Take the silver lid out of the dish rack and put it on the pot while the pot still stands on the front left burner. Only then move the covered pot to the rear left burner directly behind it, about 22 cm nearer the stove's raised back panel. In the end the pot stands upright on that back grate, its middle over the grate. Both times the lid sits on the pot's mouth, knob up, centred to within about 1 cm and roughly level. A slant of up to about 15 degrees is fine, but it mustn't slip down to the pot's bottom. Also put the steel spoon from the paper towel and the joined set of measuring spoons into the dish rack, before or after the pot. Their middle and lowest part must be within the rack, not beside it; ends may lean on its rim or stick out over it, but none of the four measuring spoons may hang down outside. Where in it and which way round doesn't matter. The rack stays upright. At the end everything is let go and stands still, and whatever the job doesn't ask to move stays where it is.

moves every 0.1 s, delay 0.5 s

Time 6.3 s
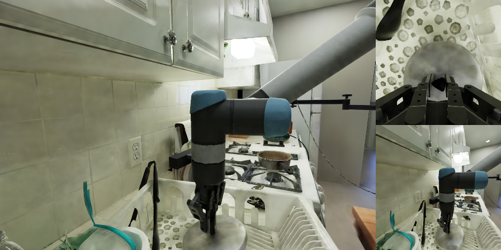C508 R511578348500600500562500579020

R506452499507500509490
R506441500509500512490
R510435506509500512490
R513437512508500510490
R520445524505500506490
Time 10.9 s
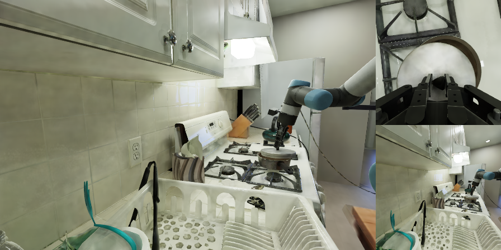C508 R608563465481596519562497578020

R498502506502500500490
R499502505502499500490
R499501505
R499502504502500500490
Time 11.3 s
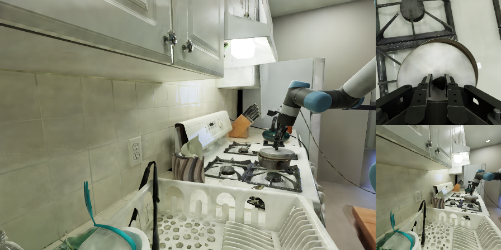C508 R608564467481596522562494578020

R499501503
R499502502
R499503501
R499503501
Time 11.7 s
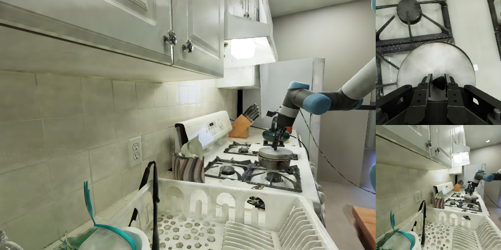C508 R608564469481595525562491578020

R499503501
R499503501
R499504501501500499490
R499504500
